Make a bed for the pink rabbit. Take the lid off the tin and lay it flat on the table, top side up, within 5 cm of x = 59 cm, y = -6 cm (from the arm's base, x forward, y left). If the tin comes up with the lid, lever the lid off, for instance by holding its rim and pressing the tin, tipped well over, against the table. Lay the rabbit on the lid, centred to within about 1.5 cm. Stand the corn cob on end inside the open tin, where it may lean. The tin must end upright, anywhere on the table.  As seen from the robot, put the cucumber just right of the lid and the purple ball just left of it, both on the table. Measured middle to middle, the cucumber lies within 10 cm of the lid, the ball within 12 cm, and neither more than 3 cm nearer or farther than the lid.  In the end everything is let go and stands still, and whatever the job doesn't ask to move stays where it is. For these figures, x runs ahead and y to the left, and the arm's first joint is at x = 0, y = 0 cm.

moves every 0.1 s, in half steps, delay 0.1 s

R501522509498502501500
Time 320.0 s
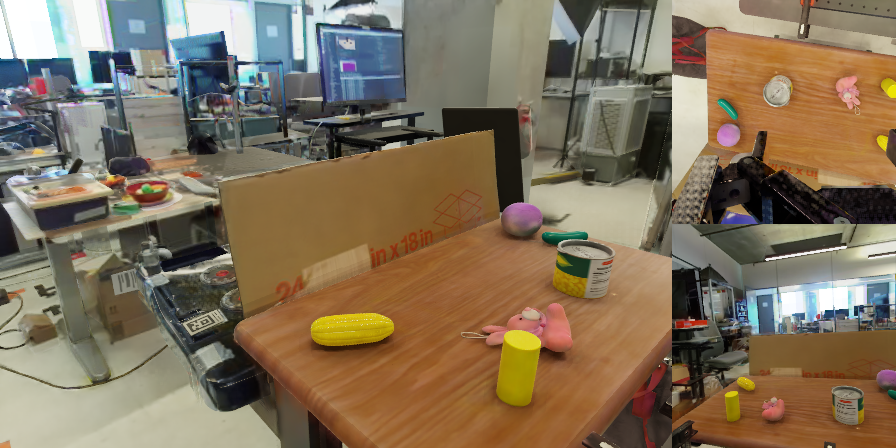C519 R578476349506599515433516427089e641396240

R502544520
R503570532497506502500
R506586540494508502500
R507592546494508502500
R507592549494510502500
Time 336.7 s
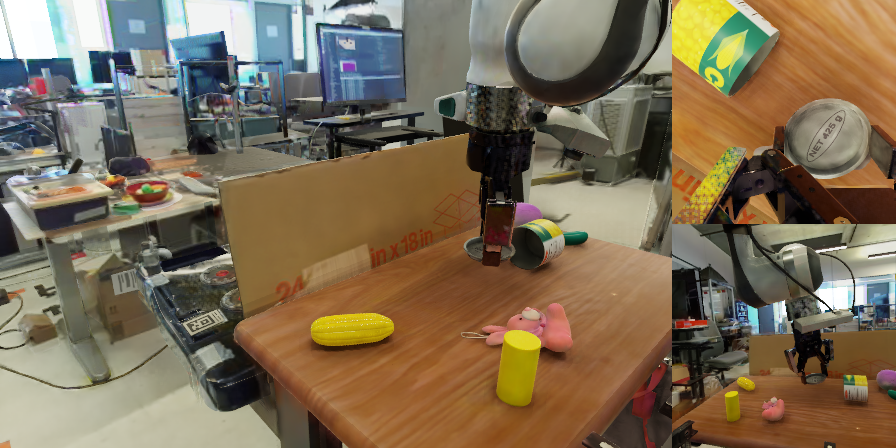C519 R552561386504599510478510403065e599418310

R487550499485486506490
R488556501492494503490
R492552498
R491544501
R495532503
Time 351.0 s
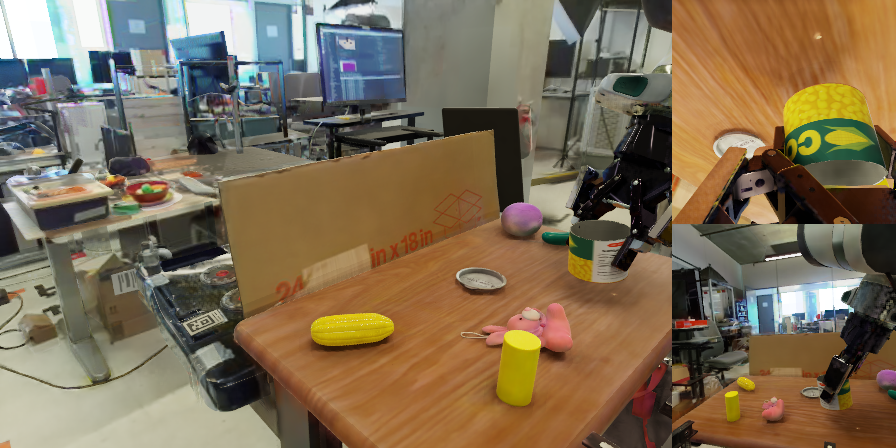C519 R578559370452587485528499404065e642414311

R478536510496502519490
R475530517500502514490
R477524523501502512490
R482518527501502509490
R487520526503502508490
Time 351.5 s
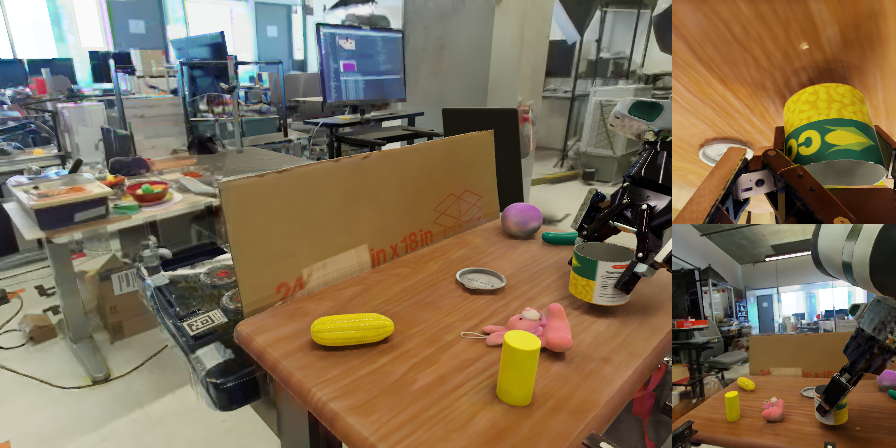C519 R577563368448583483528498404065e648419315

R488524525503502508490
R490528524503502505490
R492528523502502506490
R493524525
R493520525
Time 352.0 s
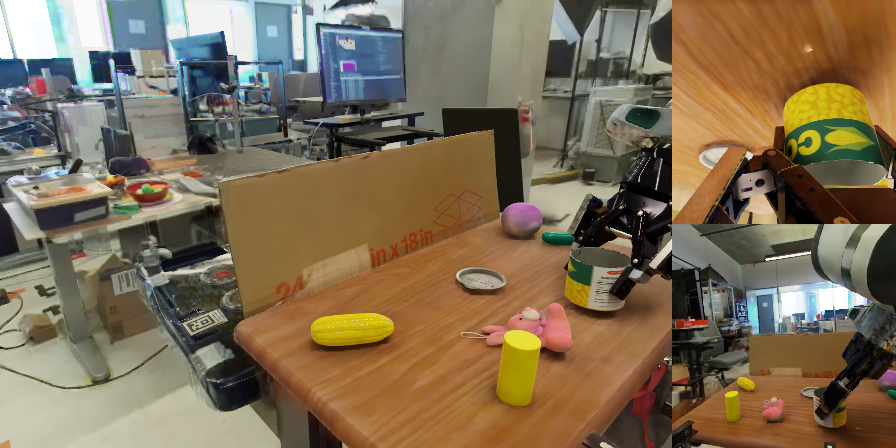C519 R576565368447583483528498404065e649421316

R494516526
R494514523
R494514523
R494512519
R495510513
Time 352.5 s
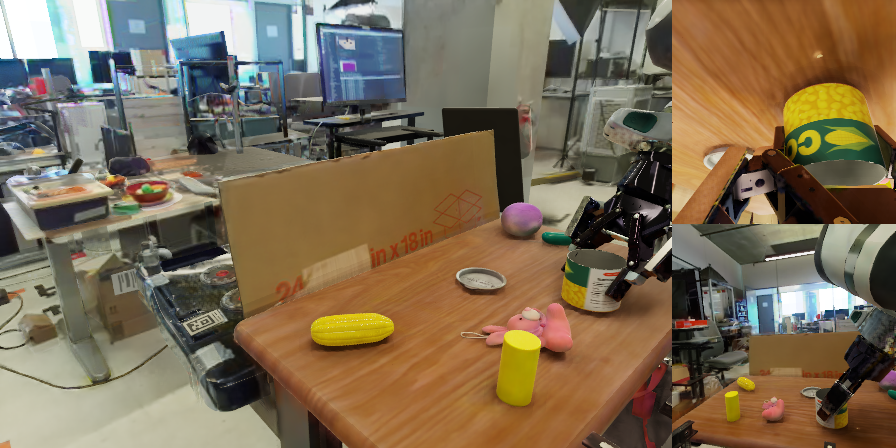C519 R576567371446582484528499404065e649423318

R496506508
hold
hold
hold
R502498496
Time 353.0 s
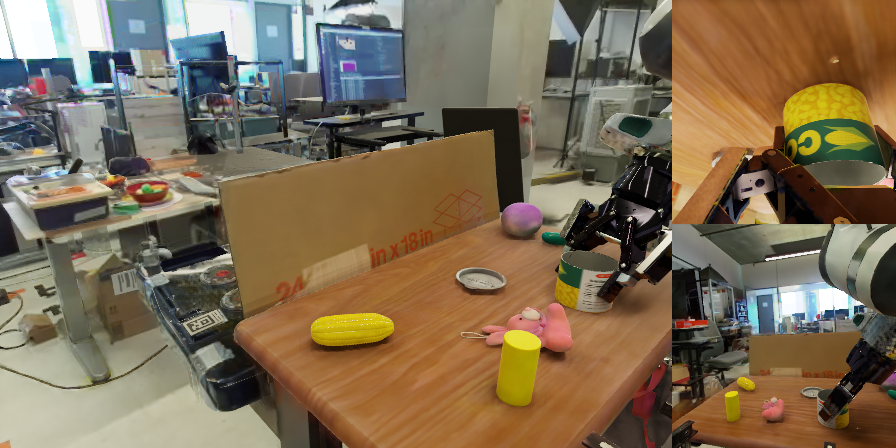C519 R575568372444582484527500404065e649424319

R502498496
R502498496
R502498496
R502498496
R502498496
R502498496
R502498496502500499520
R502498496502500499520
R502498496502500499520
R501498497500500500512
hold
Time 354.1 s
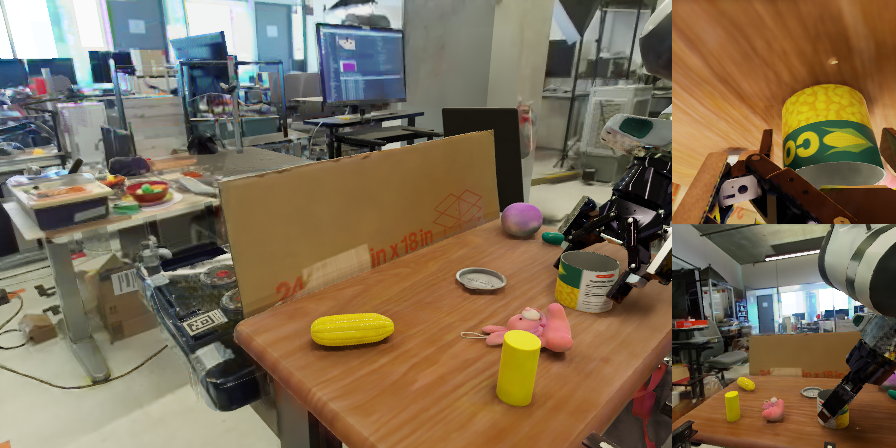C519 R576568372445582484527500404085e649424319

R500496500
R500496500
R500496500
R500496500
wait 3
R507474500
R513450501
R507418500499502498500
R501396494
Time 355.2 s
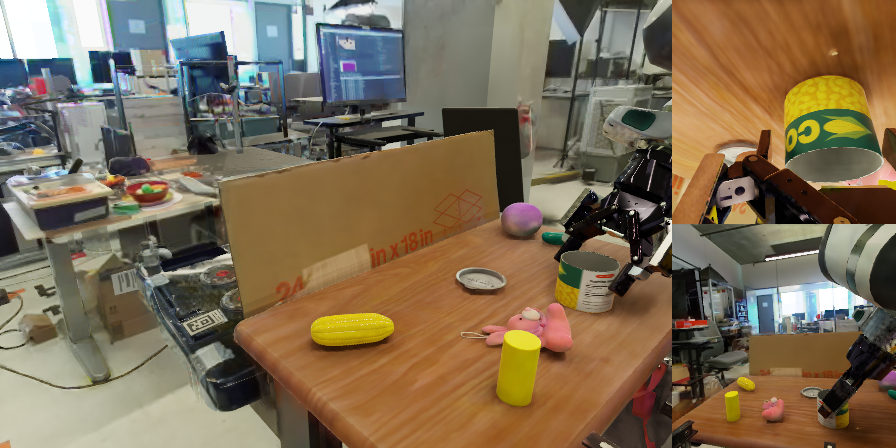C519 R576563373444581486526501404084e648421316

R473410482499502496478
R446432471498504494478
R433458463495504493482
R421484462495504493492
R418502469498506494500
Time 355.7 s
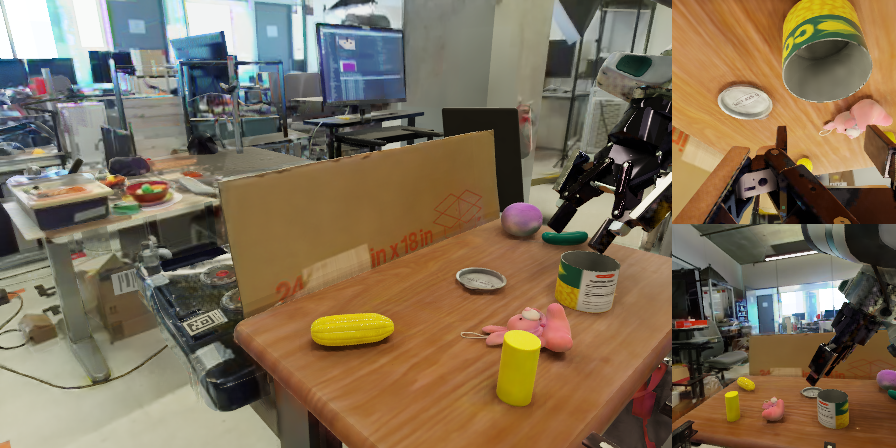C519 R567550369444582486526501404062e643413309

R412512475499506496500
R434512485498506497500
R429512488499506498500
R423514490499508498500
R409516488498508501500
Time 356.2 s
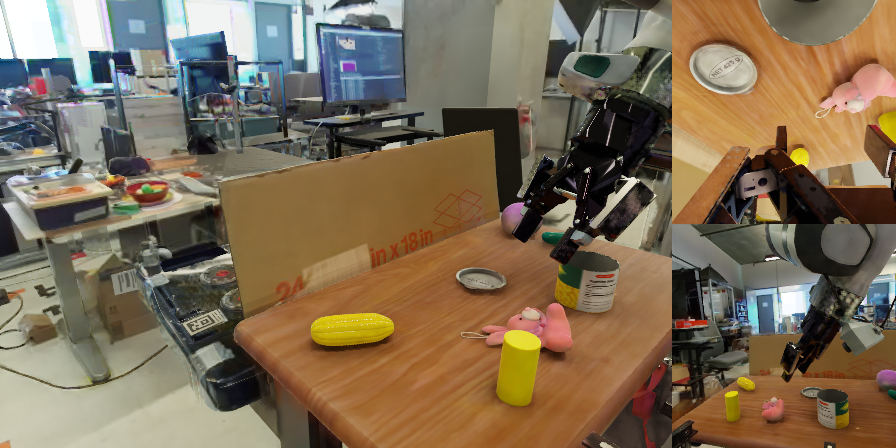C519 R554551363447584487525501403062e637412310

R423516490498508501500
R419516488498506501500
R414518489498508501500
R404518488497508502500
R419516495497508502500
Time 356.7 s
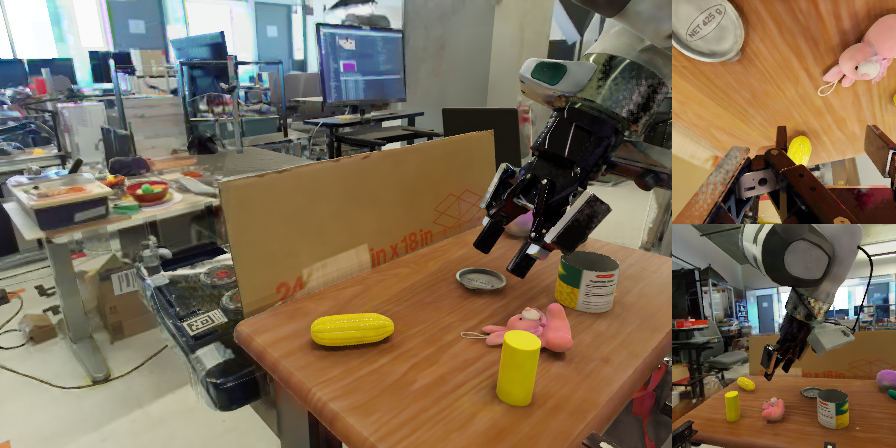C519 R540553358447584488524501403062e631414313

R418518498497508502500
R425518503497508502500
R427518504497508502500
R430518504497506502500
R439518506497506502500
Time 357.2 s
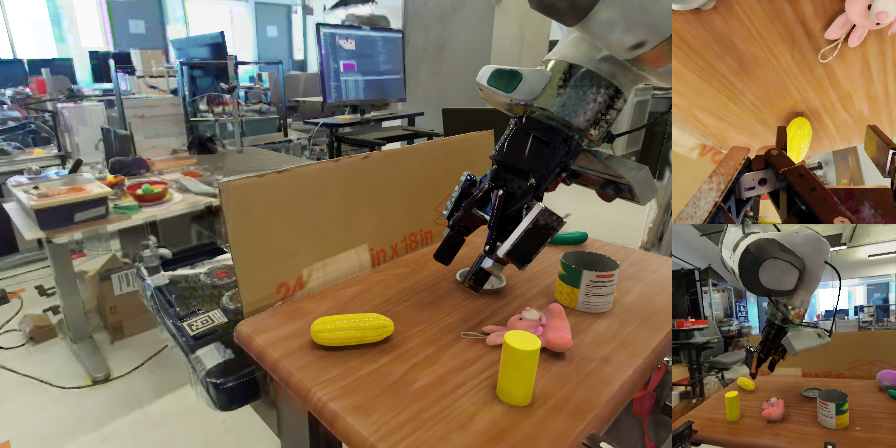C519 R529554354447584488523501403062e624416316

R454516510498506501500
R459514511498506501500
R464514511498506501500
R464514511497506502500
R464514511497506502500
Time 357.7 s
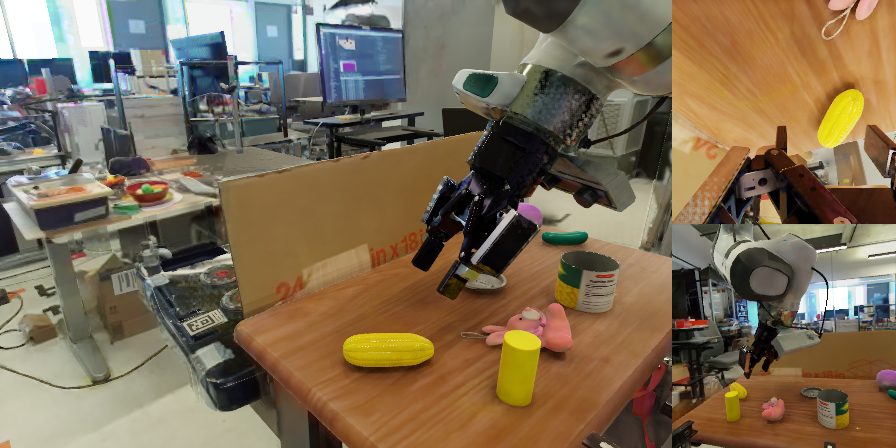C519 R524554353448584489523501403062e621418317

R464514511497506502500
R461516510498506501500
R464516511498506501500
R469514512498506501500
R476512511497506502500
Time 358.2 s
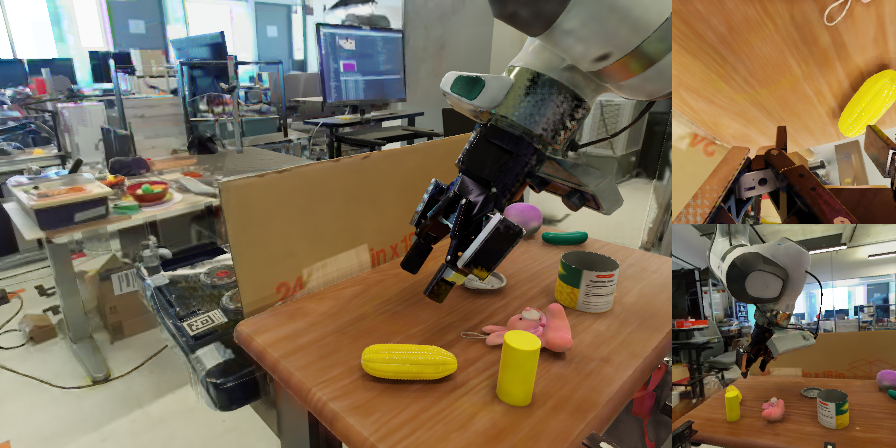C519 R521555352448584489522501402062e619419318

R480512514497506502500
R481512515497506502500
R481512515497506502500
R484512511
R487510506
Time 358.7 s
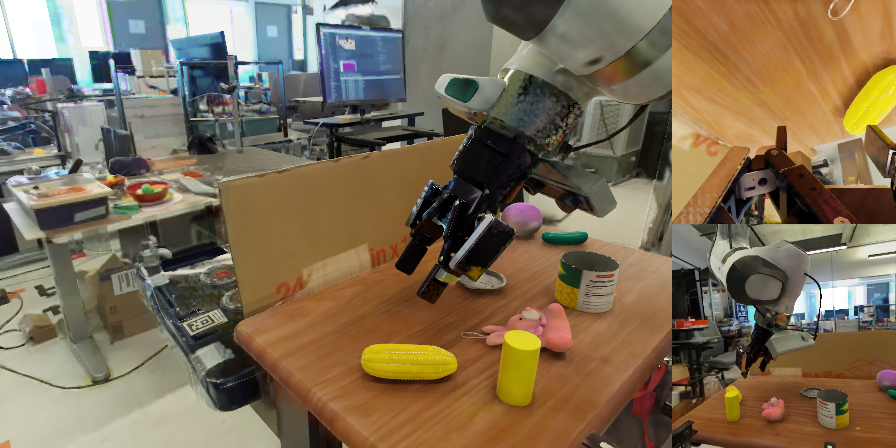C519 R519556353447584489520500402062e618420318

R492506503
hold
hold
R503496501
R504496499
